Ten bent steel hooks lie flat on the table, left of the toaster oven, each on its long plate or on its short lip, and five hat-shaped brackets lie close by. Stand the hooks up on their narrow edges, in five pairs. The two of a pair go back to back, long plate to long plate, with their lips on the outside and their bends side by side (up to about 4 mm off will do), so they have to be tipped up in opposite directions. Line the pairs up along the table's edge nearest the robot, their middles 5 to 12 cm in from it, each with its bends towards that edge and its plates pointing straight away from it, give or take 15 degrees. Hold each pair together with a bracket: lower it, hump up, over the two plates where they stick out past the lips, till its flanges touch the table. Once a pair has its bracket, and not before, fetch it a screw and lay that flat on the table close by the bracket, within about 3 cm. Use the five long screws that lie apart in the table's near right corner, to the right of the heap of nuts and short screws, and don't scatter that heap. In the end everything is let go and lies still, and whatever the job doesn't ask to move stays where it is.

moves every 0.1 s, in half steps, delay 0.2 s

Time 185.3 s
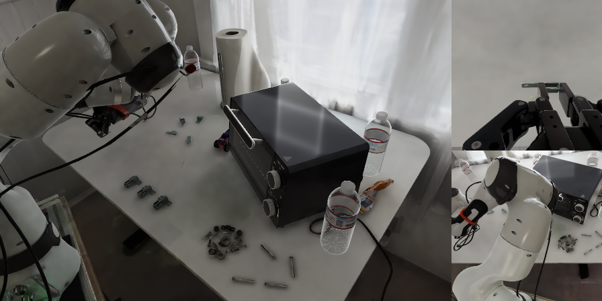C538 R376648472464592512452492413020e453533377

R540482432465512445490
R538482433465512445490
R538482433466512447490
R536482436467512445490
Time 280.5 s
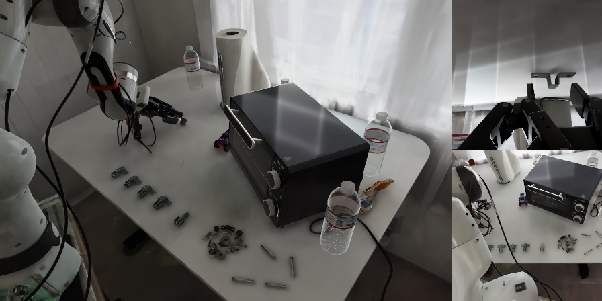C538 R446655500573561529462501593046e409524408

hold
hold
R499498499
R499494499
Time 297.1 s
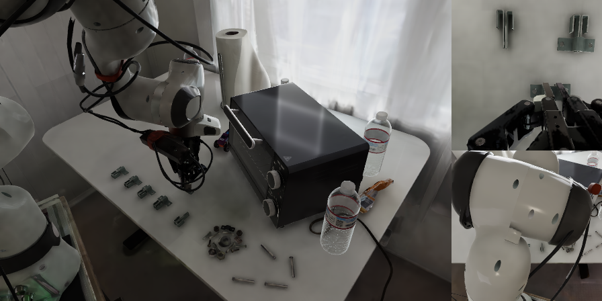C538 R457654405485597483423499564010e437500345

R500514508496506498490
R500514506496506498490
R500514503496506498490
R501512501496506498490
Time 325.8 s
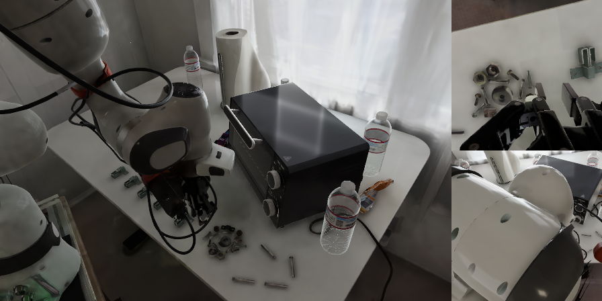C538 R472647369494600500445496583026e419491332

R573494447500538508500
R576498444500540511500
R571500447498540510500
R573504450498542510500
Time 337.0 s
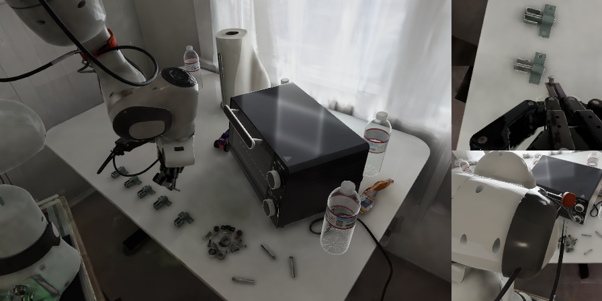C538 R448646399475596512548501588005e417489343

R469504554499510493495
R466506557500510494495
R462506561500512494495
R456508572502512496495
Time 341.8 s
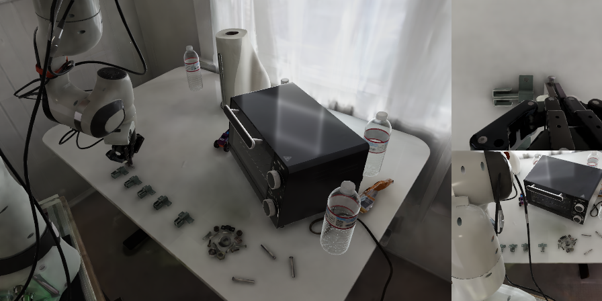C538 R405658441480597516564500577005e421500377

hold
hold
hold
hold
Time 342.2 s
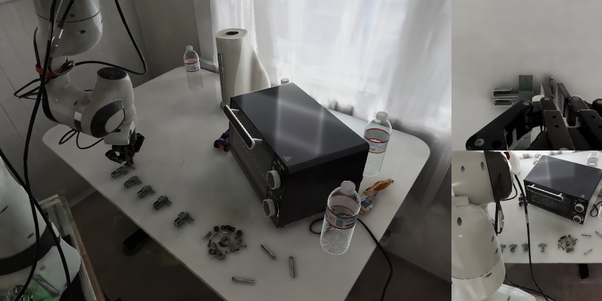C538 R405658441480597516564500577013e421500377

hold
hold
hold
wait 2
R503498500
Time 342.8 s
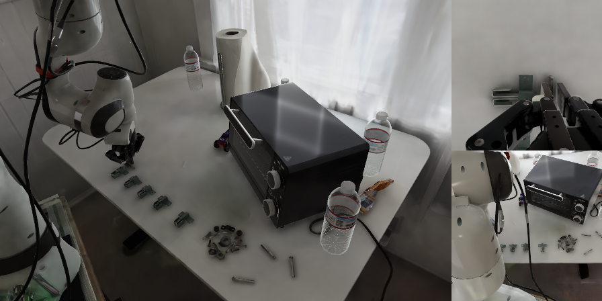C538 R405658441480597516563500577013e421500377

R503496500
R503486500
R504478502
R513464496
R521452491
R545450469501502501500
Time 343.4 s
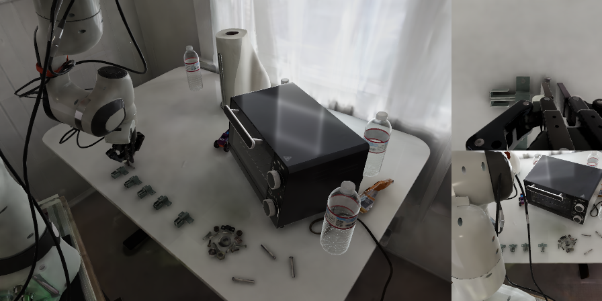C538 R405657442480596517563500578013e421500376

R564454448501504501500
R564466437501506501500
R564476422501506501500
R560482418503506503500
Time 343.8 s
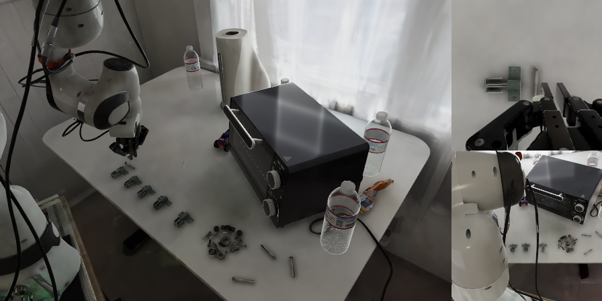C538 R411651441478596519564499577013e423497368

R557486418503506503500
R560488415503506503500
R560490415501506504500
R554490421503504506500
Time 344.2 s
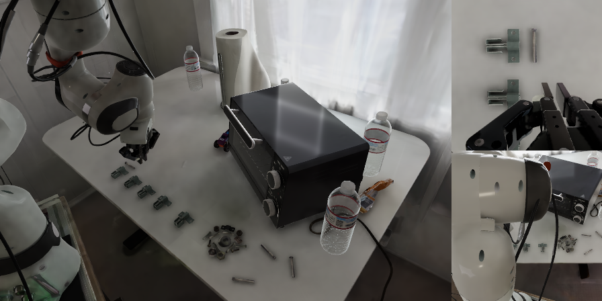C538 R423649430477595523566498575013e427496354

R553490419503504506500
R552492421506504506500
R547492425507504507500
R547492425507504507500
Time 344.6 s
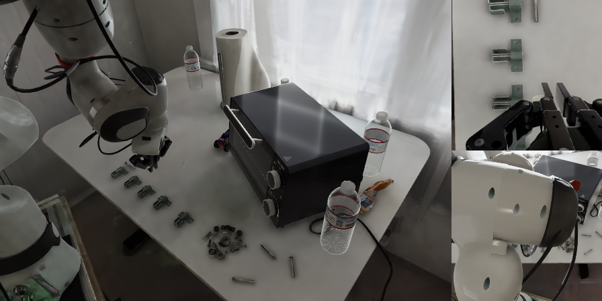C538 R433648418476594525568498573013e428495342

R546492426508504509500
R544492430508504509500
R544492428510504507500
R546492429510504507500
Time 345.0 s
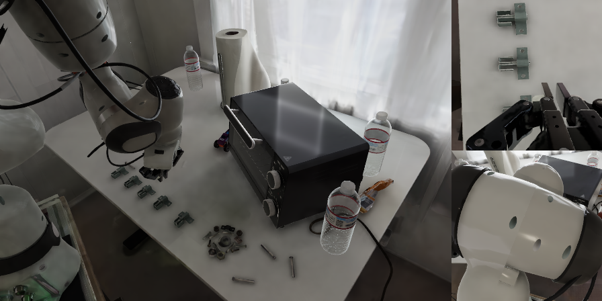C538 R441647408474593527570498572013e428495331

R548490432508504506500
R551490432508504506500
R553490431508504506500e484518422
R553492431508502509500e485520426
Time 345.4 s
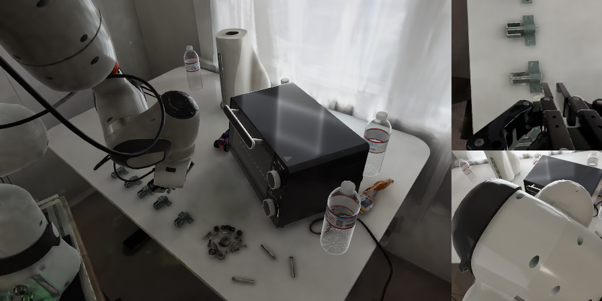C538 R449647396472591531572498570013e426497320

R554494429508504509500
R557496429511504509500
R556496431510504507500
R558496431510504507500
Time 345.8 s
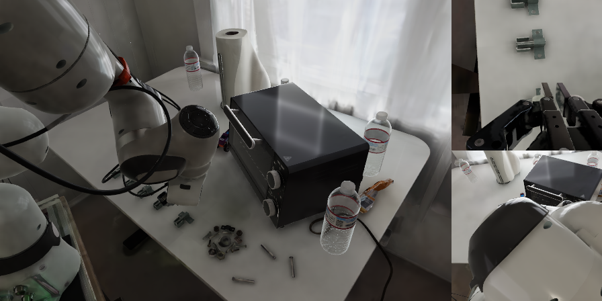C538 R458647384470589535573498568013e424499311

R561498431510504507500
R561498434510504507500
R564498437510504507500
R568500438510504507500
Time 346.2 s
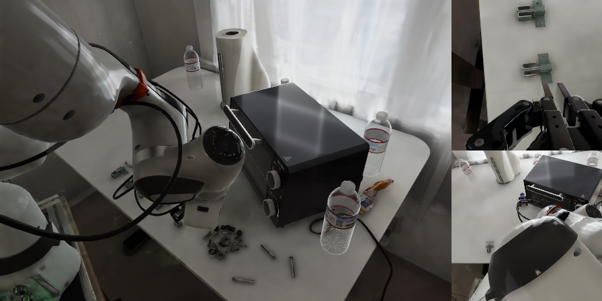C538 R465647374468587538575498567013e423502305

R567500442510504507500
R573502447508504509500
R578502451508504509500
R582504458508502509500
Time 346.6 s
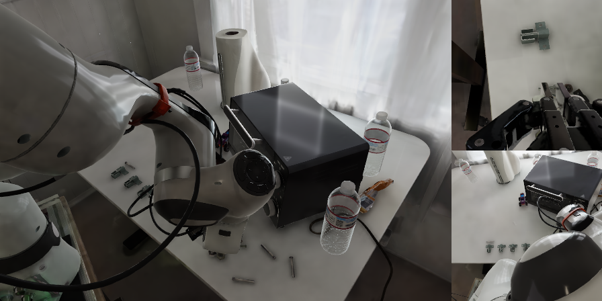C538 R475648363467585541576498565013e424506299

R587506467508502509500
R593508473508502509500
R595508476508502509500
R571506488507502507500
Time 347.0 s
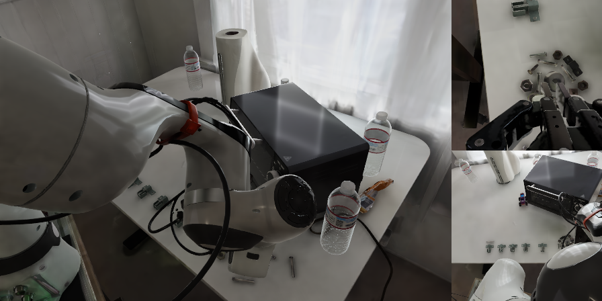C538 R486648355465582545578499563013e428512294

R571508490507502507500
R568510493506500506500
R569510495506500506500
R565510496504500504500
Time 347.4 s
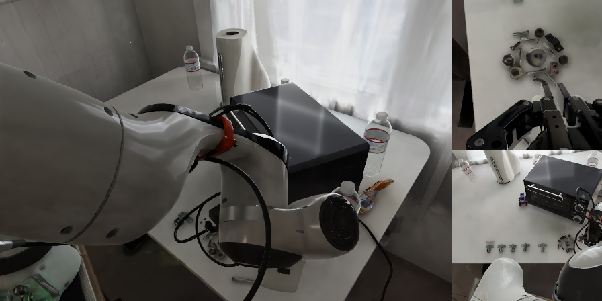C538 R497650351464580548579499561013e434519292

R557508499504500504500
R544506500
R534506501
R528506501501500504500
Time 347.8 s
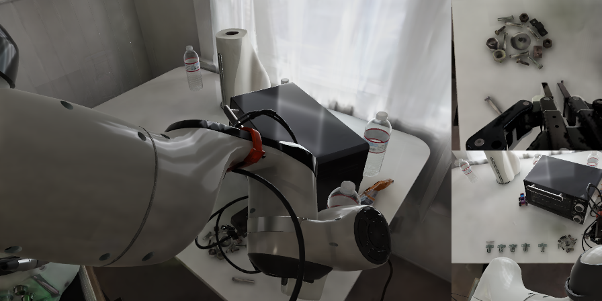C538 R505651350463579550580499561013e438525291

R525504501
R524504502
R524504502
R521504505501500504500
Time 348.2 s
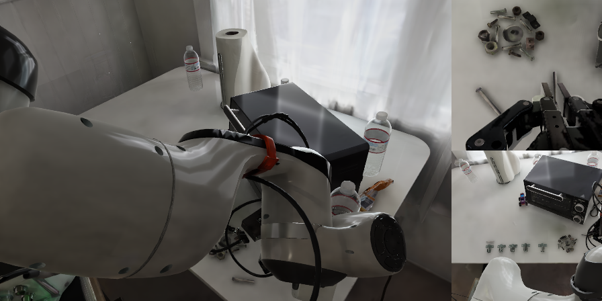C538 R509652349463578551580499560013e441528291

R515504505
R510504504
R507502504
R504498504
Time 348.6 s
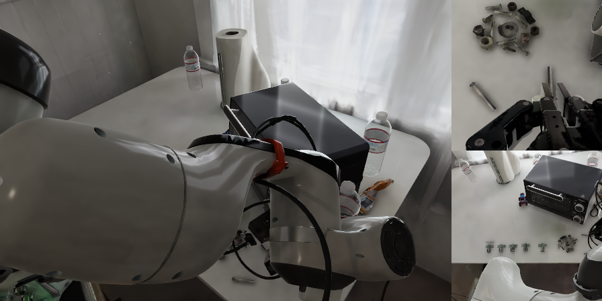C538 R511653349462577551580499560013e442531291

R504496504
R504496504
R504496504
R503496506
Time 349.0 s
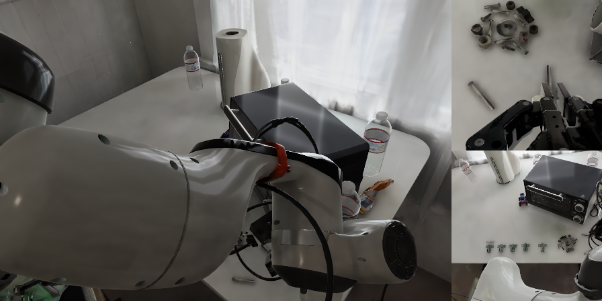C538 R512654349462577552580499560013e443532291

R501498504
hold
hold
hold
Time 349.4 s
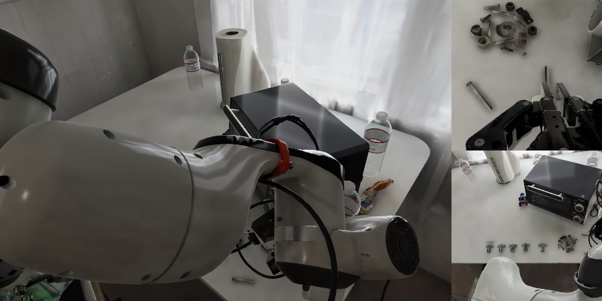C538 R512654350461577551579500561013e444532292

hold
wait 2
R493506510500502500509
R488510517500502500509
R482516522500504500508
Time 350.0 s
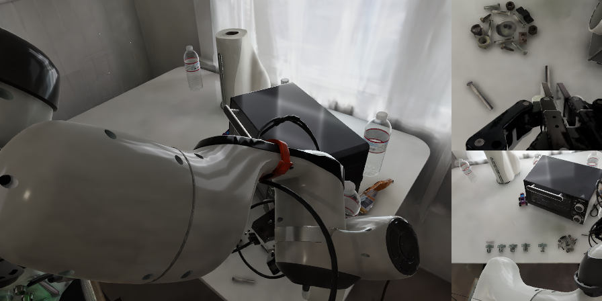C538 R512654349461577551579500561014e444532292

R482518525
R485518522
R491518520
R492518518
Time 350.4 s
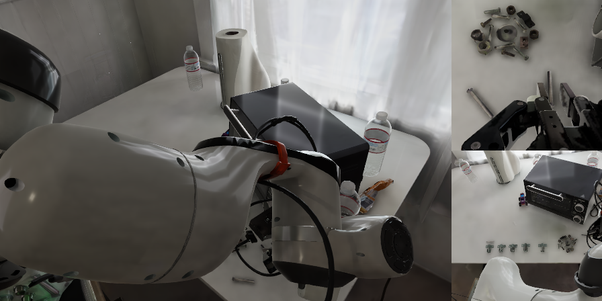C538 R510655351460576551580502560022e444532292

R492520518499504496500
R494518517499504496500
R495518513
R498516510
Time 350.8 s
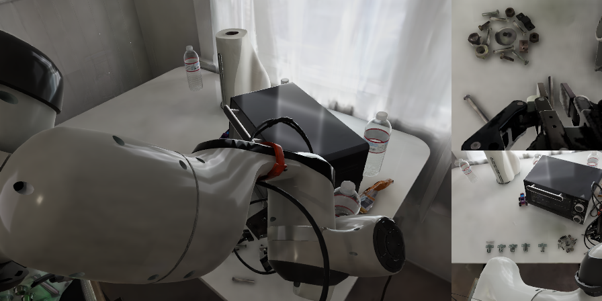C538 R509656353460576551580502560022e444532292

R498514507
R500512506
R500510506
R501508507
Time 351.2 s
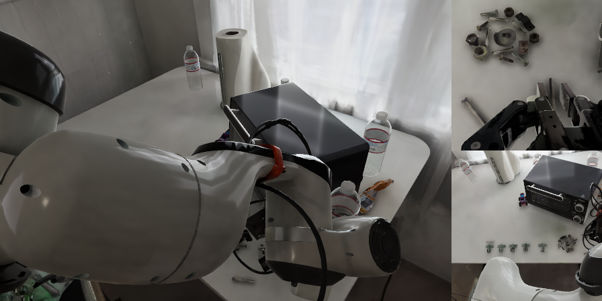C538 R508658354460576552580502560022e444533292

R501508507500502494500
R500506506
R497504503
hold
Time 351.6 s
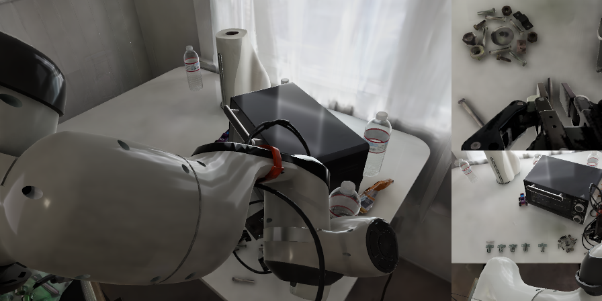C538 R509658355461576552581501559022e444533292

hold
hold
hold
hold
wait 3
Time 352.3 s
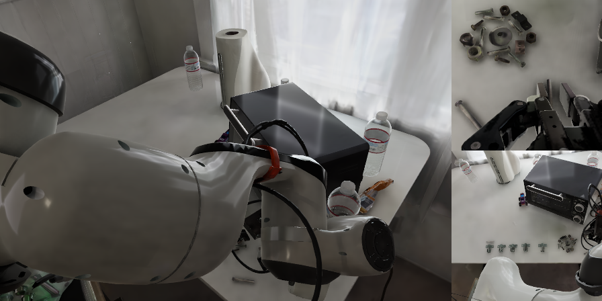C538 R509659355462577552581500559022e444533292

hold
hold
hold
R500500497500498500478
R499500499499498499478
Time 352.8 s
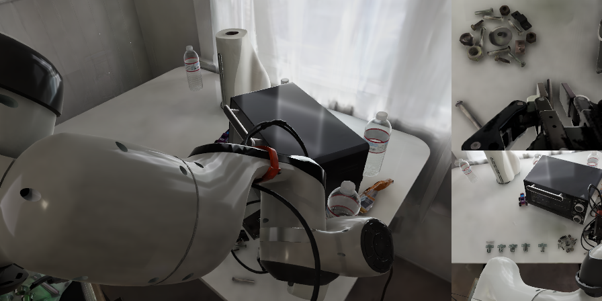C538 R509659355463577552581500558022e444533292

R499500499500498500480
R500500500500498500489
R503500503500498500495
R503500503500498500495
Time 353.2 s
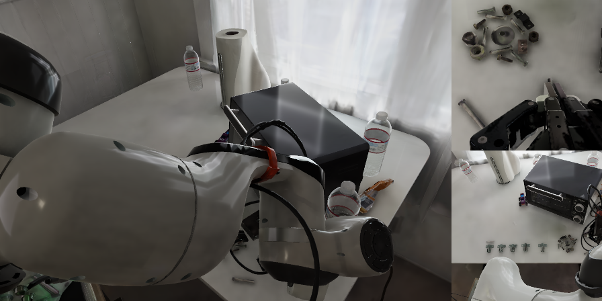C538 R508659354462577552581500559005e444532292

R503500503500498500495
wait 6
R503494497
R503490497
R492472497
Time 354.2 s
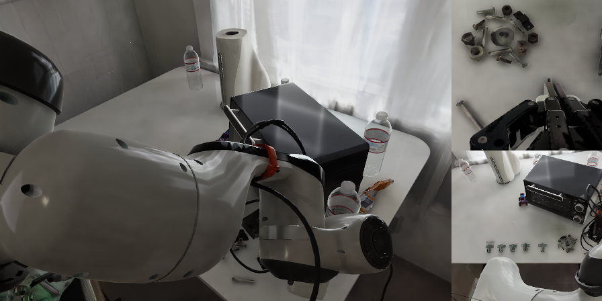C538 R508659355462577551580500559005e443532292

R476454498
R448444503
R418438506501498501495
R397440507
R409452506
R409462515500500500495
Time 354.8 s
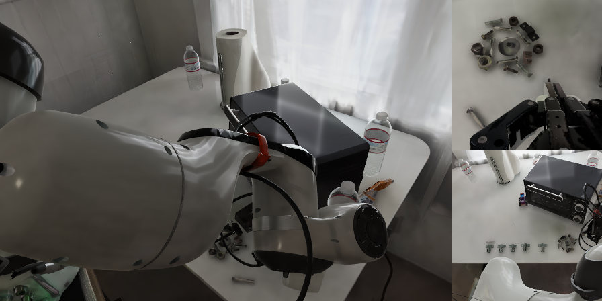C538 R504654356461577550579500561005e441528292

R410470525
R403474534501500499495
R420478529
R423478535500502497495
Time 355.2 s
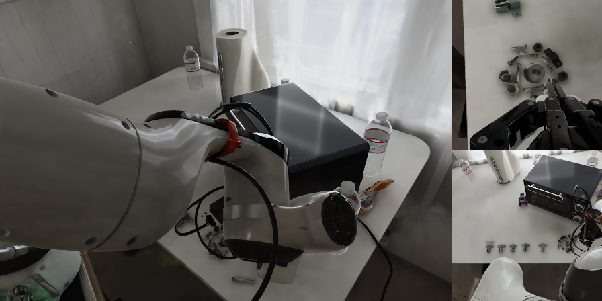C538 R492650358459577549578501563005e435521291

R425478543500502497495
R419476555500500497495
R440480541
R444482545
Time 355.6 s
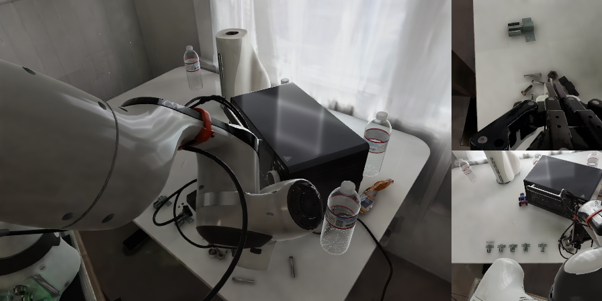C538 R481649364458576549576501565005e431516292

R448482552497504497495
R442482566499504499495
R453484550
R455486554497504500495
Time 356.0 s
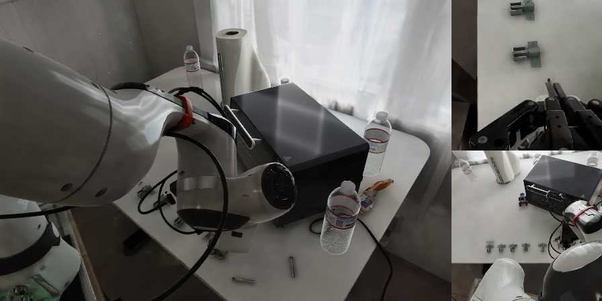C538 R472648372457576548574500567005e430513294

R457488560496504498495
R453488575496504498495
R463490563494506500495
R462492567494504500495
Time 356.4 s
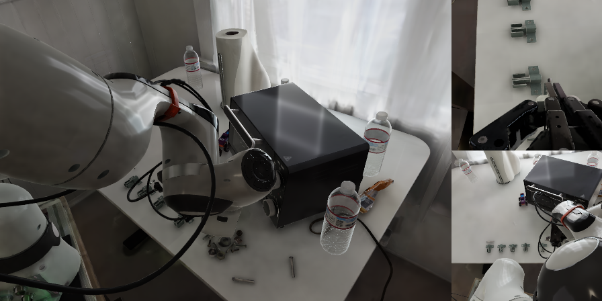C538 R465647381456576548572498569005e430512296

R462492567494504500495
R457492577494504500495
R466492563494504500495
R463494566494504500495
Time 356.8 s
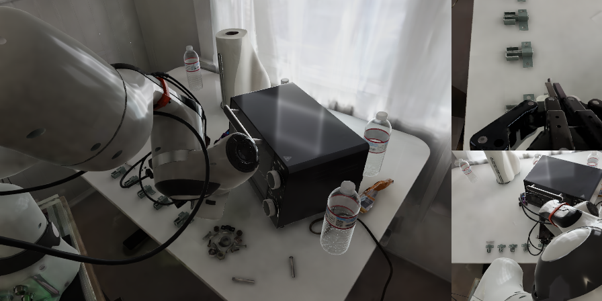C538 R459647391455576547571499571005e433512299

R461496570496504501495
R456496578497504500495
R466496563497506500495
R462496567497506500495
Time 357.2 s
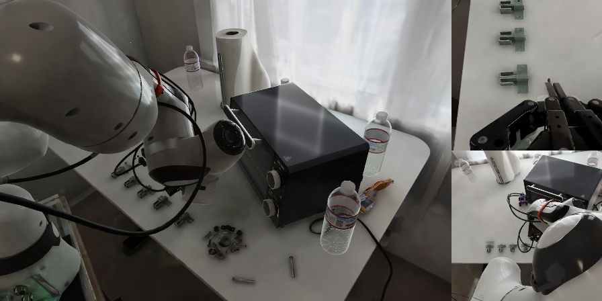C538 R452647400454577545569499572005e437512304

R459498570499506501495
R450500578
R460498563499506501495
R457500565500506503495
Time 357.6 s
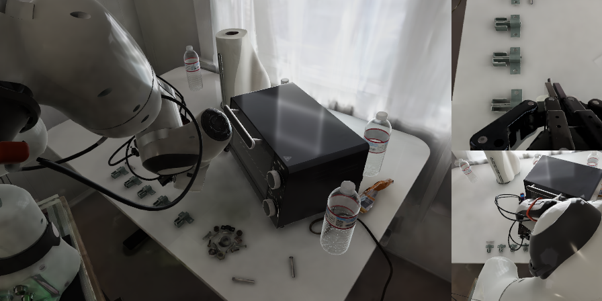C538 R445647411454577543567499574005e441512311

R456502567500506503495
R447506575500506503495
R457504560498506504495
R452508560498506504495
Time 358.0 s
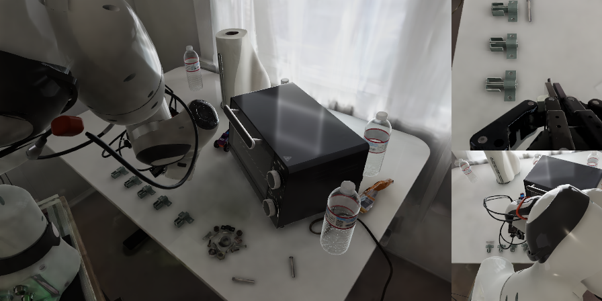C538 R439648418453578542566499575005e445513316

R452512557500506503495
R450514558501508504495
R452514554501508504495
R458516543500508506495
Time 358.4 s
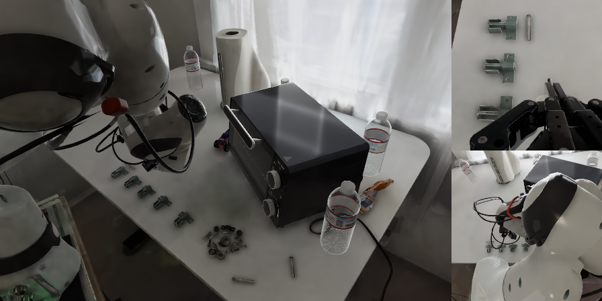C538 R431650427452578540564499577005e449515325

R465516533500508506495
R474516525500510506495
R481514521500510506495
R487510515500510506495
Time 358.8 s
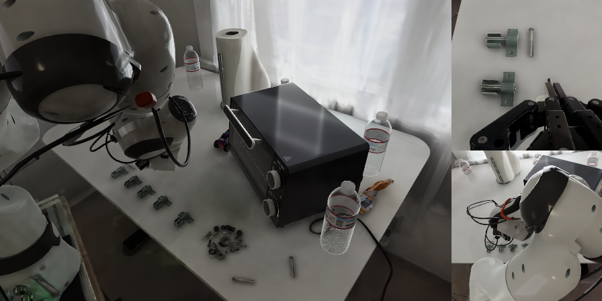C538 R425653431452578540563499578005e453517331

R491508511498510504495
R494506508500510503495
R494508506500510503495
R490508501500508503495
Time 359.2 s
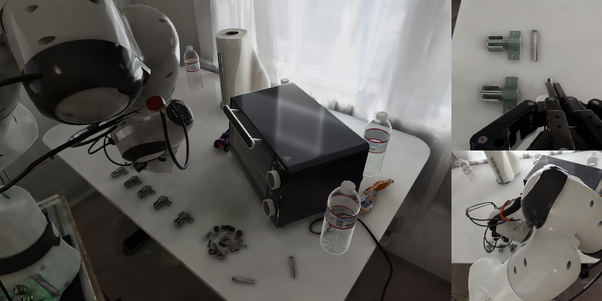C538 R423655431451578540563499578005e454519333

R487508501500508503495
R490504504500508503495
R493500507501506501495
R496496507501506501495
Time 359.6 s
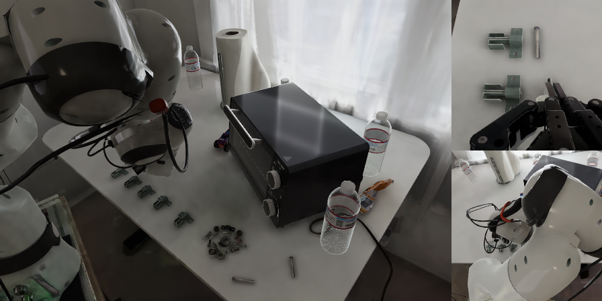C538 R422657430451578540564500577005e455520333

R496496507501506501495
R496496507501506501495
R496496507501506501495
R497496506500506503495
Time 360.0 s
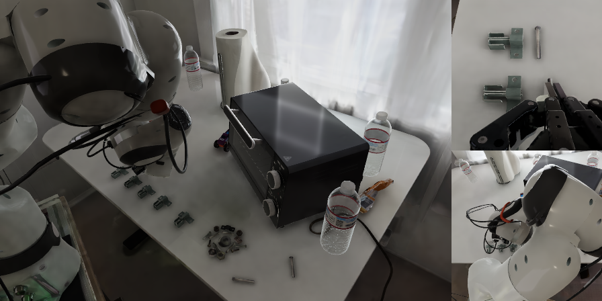C538 R422657431452578540564500577005e455520334

R497496503
R500496503
hold
hold
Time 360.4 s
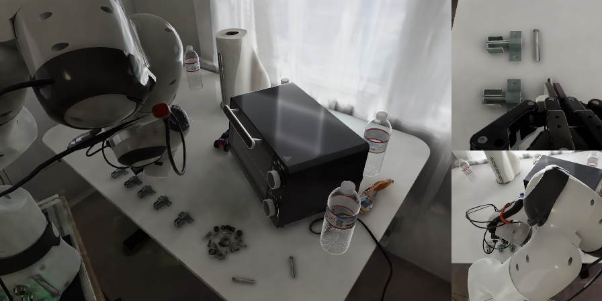C538 R421657431452577542565500576005e456521333

hold
hold
hold
hold
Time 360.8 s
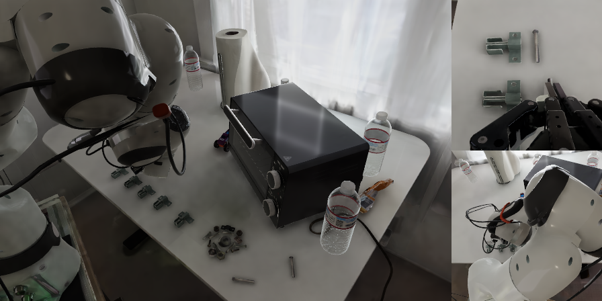C538 R421657432452577542566501575005e456521333

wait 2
R499502493
R495504489
R490506487
R488508484
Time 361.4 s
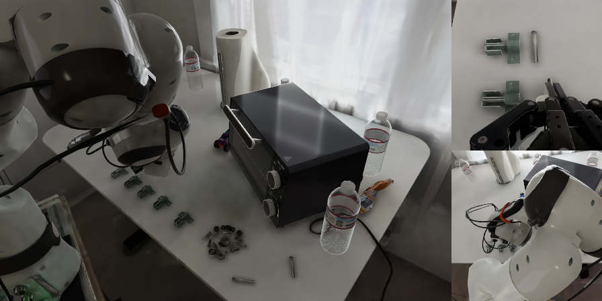C538 R421657432452577542566501575005e456521333

R486510483
R489510483
R493510487
R497510489
